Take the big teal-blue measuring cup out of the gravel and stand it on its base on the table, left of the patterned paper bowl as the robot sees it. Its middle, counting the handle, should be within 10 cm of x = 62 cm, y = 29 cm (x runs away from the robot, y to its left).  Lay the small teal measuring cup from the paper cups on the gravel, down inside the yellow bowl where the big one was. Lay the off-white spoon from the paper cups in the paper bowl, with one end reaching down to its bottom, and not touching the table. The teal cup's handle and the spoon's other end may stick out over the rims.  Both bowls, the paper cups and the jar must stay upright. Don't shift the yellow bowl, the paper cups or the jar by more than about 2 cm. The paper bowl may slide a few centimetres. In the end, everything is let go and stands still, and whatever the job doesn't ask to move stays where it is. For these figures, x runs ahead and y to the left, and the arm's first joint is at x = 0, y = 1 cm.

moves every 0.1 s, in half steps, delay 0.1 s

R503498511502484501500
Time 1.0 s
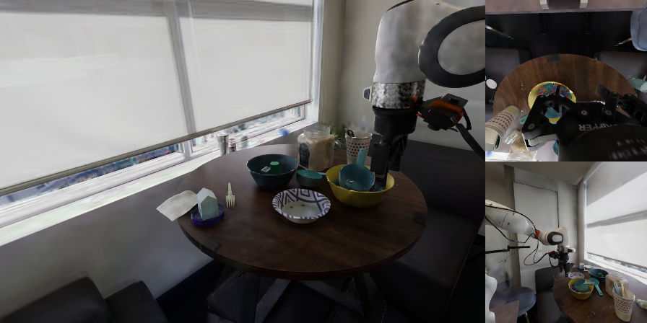C523 R577572377505600502429505429088e666482302

R503494524503468499500
R505492535504454499494
R506490546504448499494
R505490550506444500493
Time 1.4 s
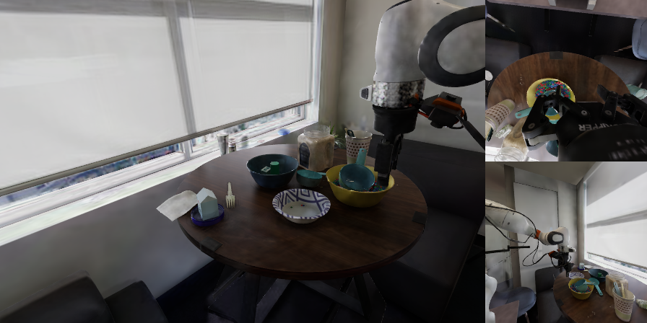C523 R578571380505600504445505417082e666482303

R502490551506442500500
R501490551506442500495
R501490551506442500500
R501490551507442498494
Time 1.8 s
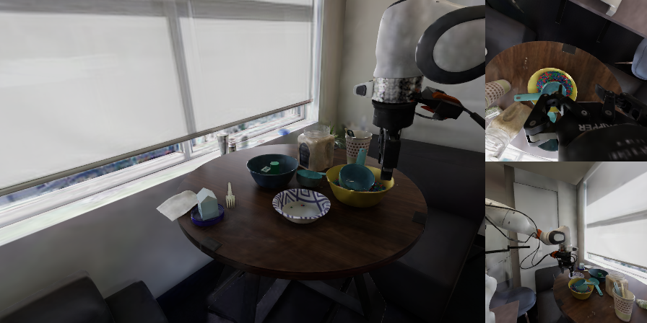C523 R579570386503600506467507406077e666482304

R502490551507442498500
R501490551509442499494
R501488551508442501500
R501488551508442501495
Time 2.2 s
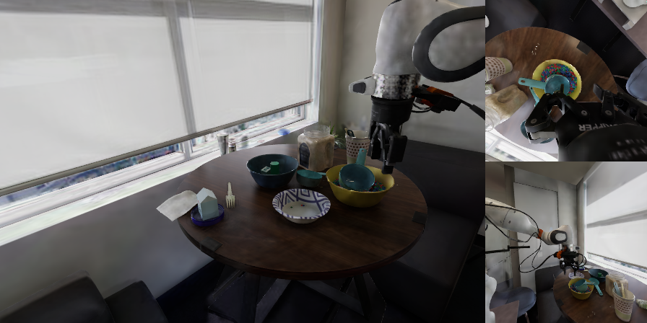C523 R580569392501600509494509401070e666482306

R501488549506442500500
R501488549507442498494
R501490551507442498500
R501490551509442499494
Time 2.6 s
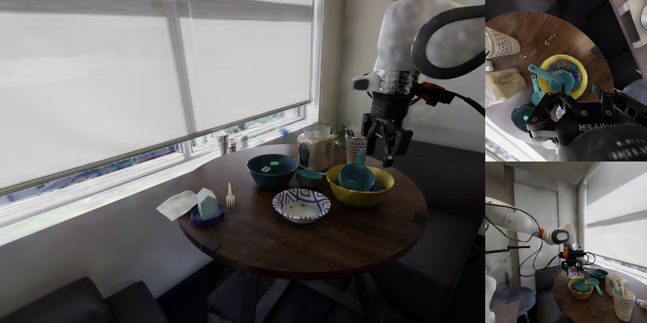C523 R581567398498599511525511404064e666482307

R500490552509442499500
R501490551508442501495
R501488551508442501500
R501488551506442500494
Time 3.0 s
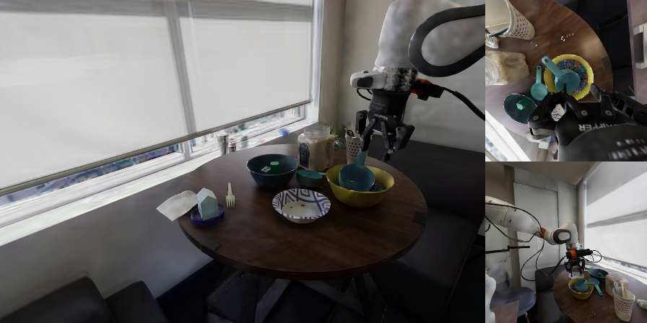C523 R582566404495599512551513415059e665482309

R499488548506442500500
R497488547506442500494
R495490547506442500500
R494490544506446502495
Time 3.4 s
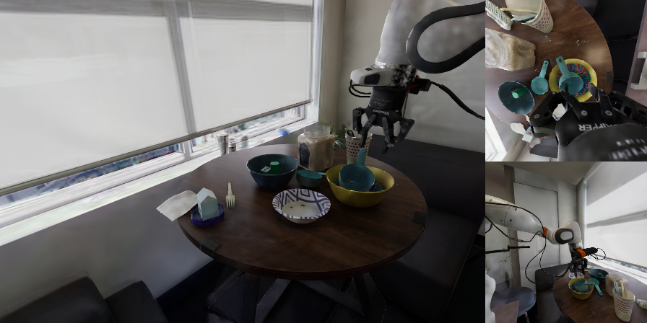C523 R583565410493599513570514430053e665482311

R492492539503452503500
R490492532503458503500
R488494524501472504500
R487494521501474504500
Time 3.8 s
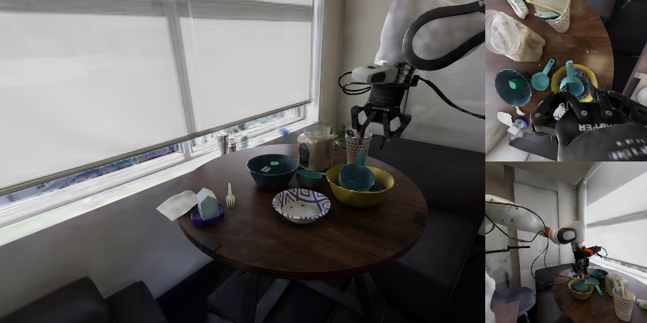C523 R584564414492599514583514447050e664482312

R487494521501474504500
R489494522501472504500
R488494524501472504500
R488494519500478506500
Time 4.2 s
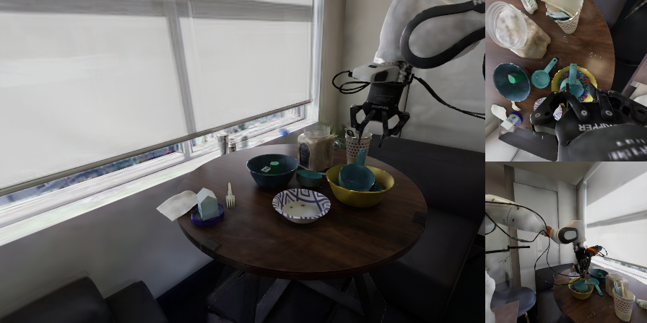C523 R584563417490599513590514459050e664482314

R487496513500486506500
R487496508500492506500
R487498506501494504500
R488498505500496506500
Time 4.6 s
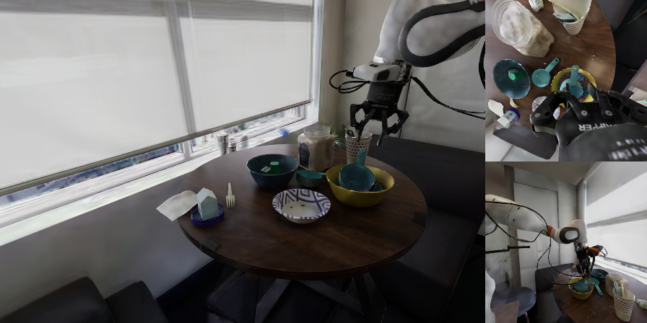C523 R584563418490599513591514462050e663482314

R488498505500496506500
R490498505
R494498504
hold
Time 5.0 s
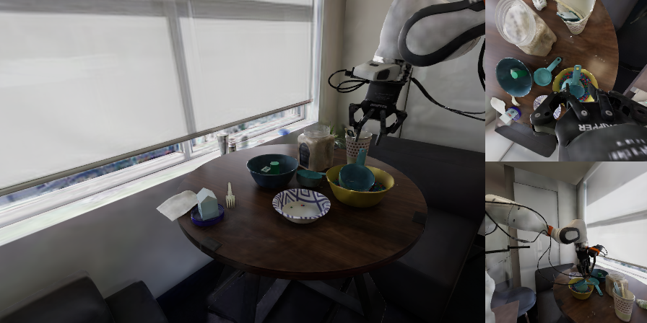C523 R583563418487598513591517463050e663482315

hold
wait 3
R501522504498504499500
R503542509496508499500
R504556514496512499500
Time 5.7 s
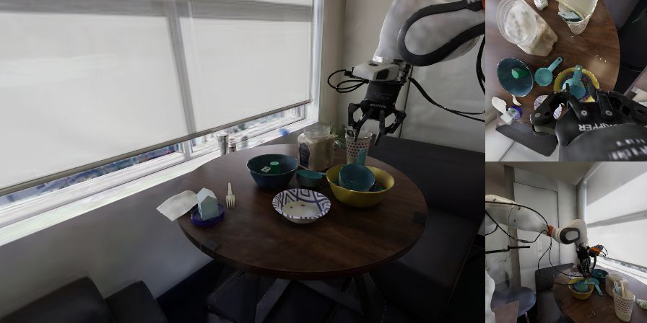C523 R582564419487598512591517463050e662482316

R504562514496512499500
R505556510498514499500
R505538504498512499500
R505530497500510500500
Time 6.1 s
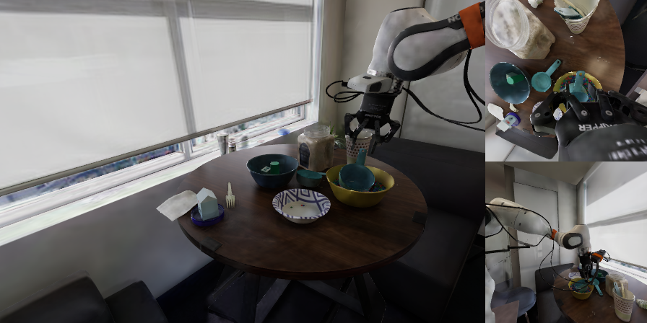C523 R582572422488599511590515459050e659483319

R504524495499508502500
R504524493499506502500
R506526494499506502500
R506524494500506500500
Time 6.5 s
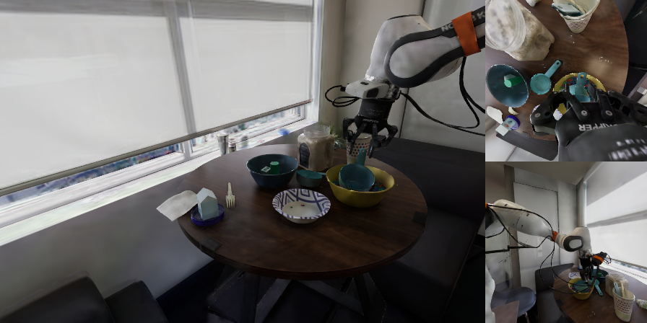C523 R582575422488599511590516459050e658483320

R506524494
R506524494
R506520494
R506516494
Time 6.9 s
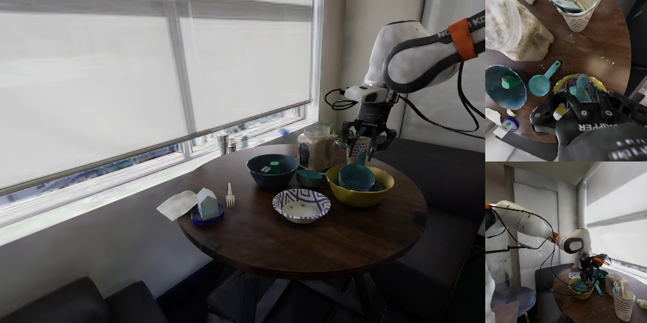C523 R582577423488599511590516459050e657483320

R507510492
R507508492
R507506492
R507506492
R507506492
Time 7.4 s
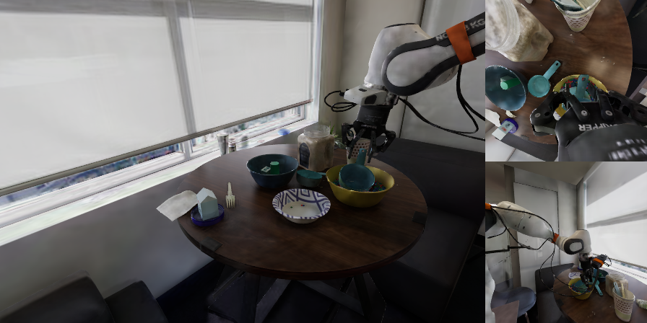C523 R582578423488599511589515458050e657483320

R507502492
R506498494
R504496495
R503494497
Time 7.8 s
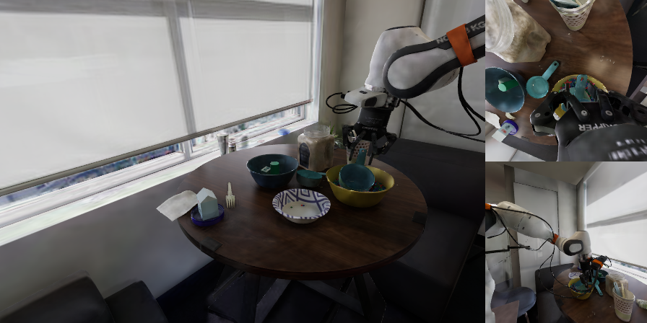C523 R582579422488599511589516456050e657483320

R501496496
hold
hold
hold
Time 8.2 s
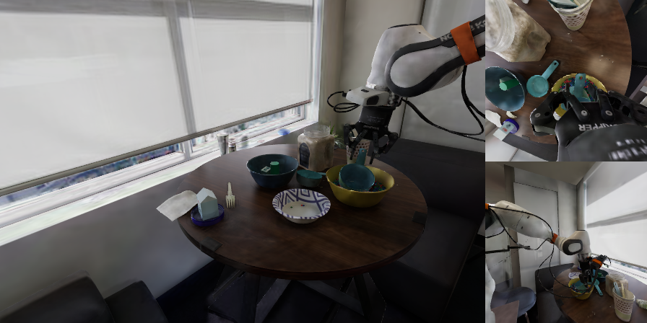C523 R582578421488599511589516456050e658483319

hold
hold
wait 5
R499500504500500500460
R501500504500500500460
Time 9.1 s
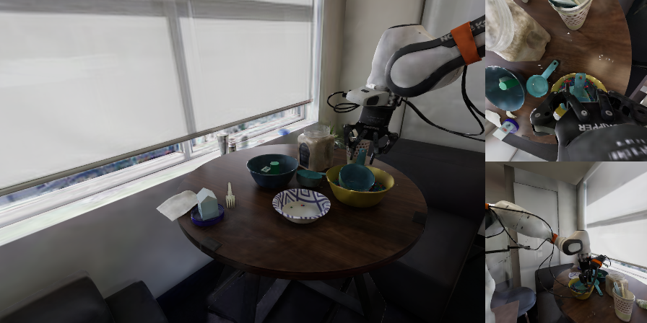C523 R582578421488599511589516456047e658483319

R499500504500500500460
R499500504500500500464
R499500502500500500474
R499500502500500500480
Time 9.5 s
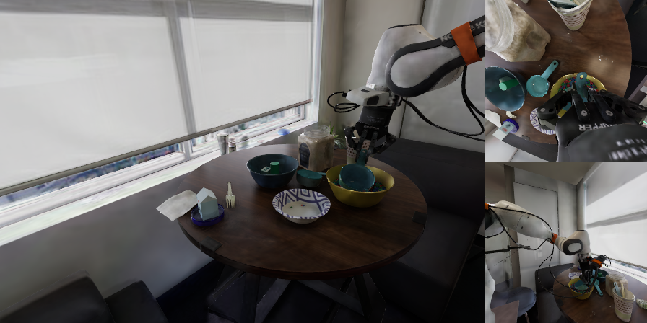C523 R582578421488599511588516456021e658483319

R499500502500500500480
R499500502500500500480
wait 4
R499488502
R499476502
R496446499
R495420496
R485398481
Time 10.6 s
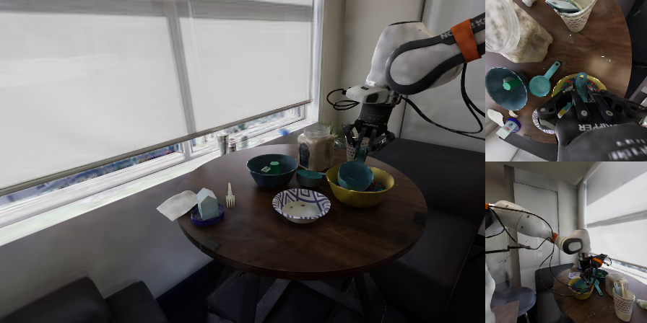C523 R581574423487598512588518456021e658483319

R476384465
R482412465
R491444470
R502476480496500494490
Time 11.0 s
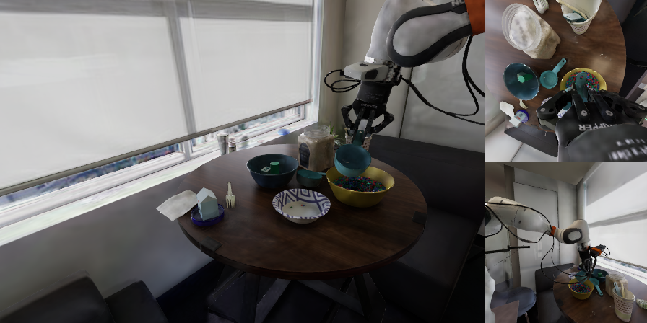C523 R578561421485598513588519457021e659483317

R507492483496500494490
R507496485496500494490
R505496485497500495490
R502494488
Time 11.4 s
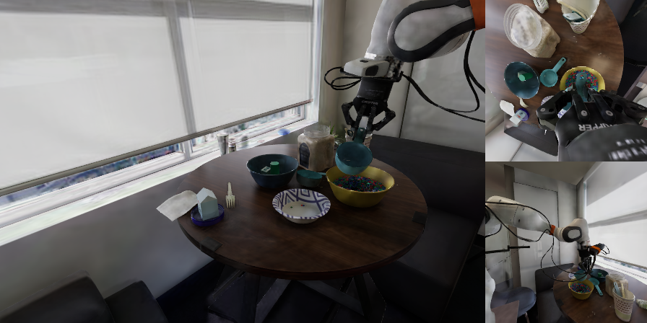C523 R578561420487599512589516457021e660482317

R501494492
R500494494
R503496497
R503498499
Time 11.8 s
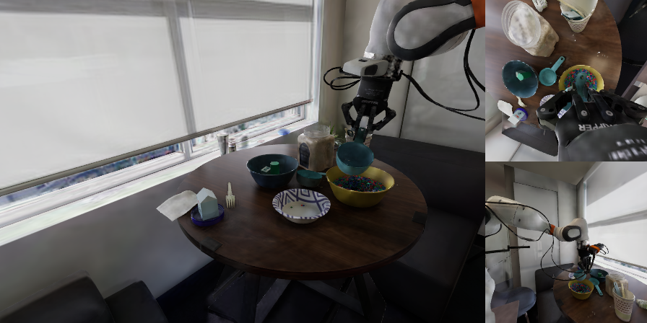C523 R578560419488599511589516457021e660482317

hold
hold
hold
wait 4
R479502481494514504490
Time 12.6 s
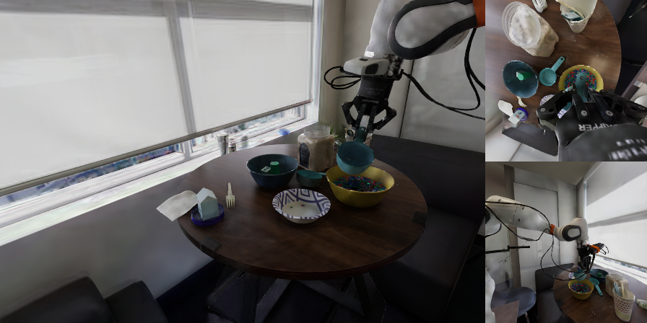C523 R578560419488599511589516456021e660482317

R458504461491528508490
R438506444487540513490
R425506434486544517490
R419508430486548519490
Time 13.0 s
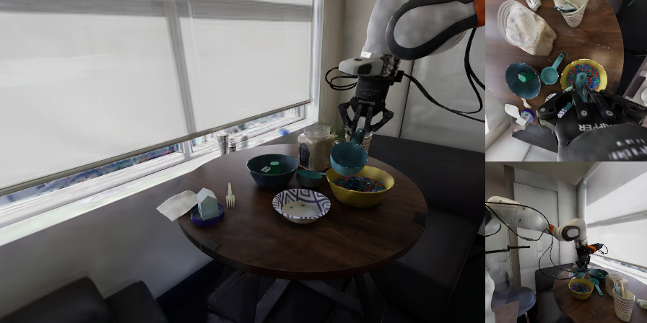C523 R572560414487599510580516442021e659482316

R421508433486548519490
R420508435485550520490
R419508438486550523490
R418510440486550523490
